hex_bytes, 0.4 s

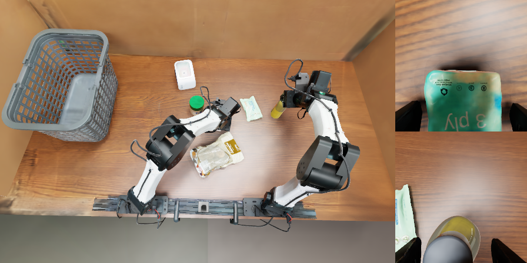R 394 794 470, -2 83 55, 100 1 2, 57. L 97 923 415, 5 92 39, 99 2 -17, 73. Camera 943, 1 93 37, 100 -1 0

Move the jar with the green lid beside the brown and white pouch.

8347F16E980F7FA7F26A18527FE6E87F58027E8420
